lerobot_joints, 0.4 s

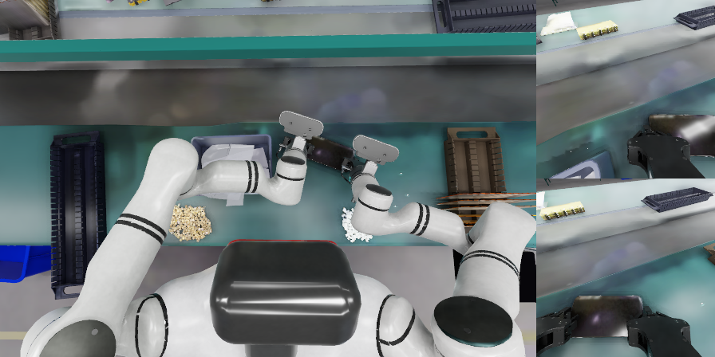R joints 24 92 -146 -114 -169 -88 274, 304 -244 13, 43 -17 -88, -35 -94 2, 0. L joints -81 -121 154 64 141 62 -263, 367 -79 14, 45 -14 -88, -33 -94 -2, 0. Camera 155 -5 822, 12 2 -99, 0 -100 -2
{"right_j1.pos": 24.5, "right_j2.pos": 92.2, "right_j3.pos": -145.7, "right_j4.pos": -113.9, "right_j5.pos": -168.6, "right_j6.pos": -87.7, "right_j7.pos": 274.0, "right_grip.pos": 0, "left_j1.pos": -81.1, "left_j2.pos": -120.7, "left_j3.pos": 153.5, "left_j4.pos": 64.0, "left_j5.pos": 141.0, "left_j6.pos": 62.2, "left_j7.pos": -262.7, "left_grip.pos": 0}

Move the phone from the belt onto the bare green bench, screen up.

{"right_j1.pos": 25.1, "right_j2.pos": 88.6, "right_j3.pos": -148.1, "right_j4.pos": -115.4, "right_j5.pos": -167.6, "right_j6.pos": -85.5, "right_j7.pos": 276.9, "right_grip.pos": 0, "left_j1.pos": -80.0, "left_j2.pos": -118.1, "left_j3.pos": 155.3, "left_j4.pos": 66.7, "left_j5.pos": 140.5, "left_j6.pos": 60.7, "left_j7.pos": -263.4, "left_grip.pos": 0}
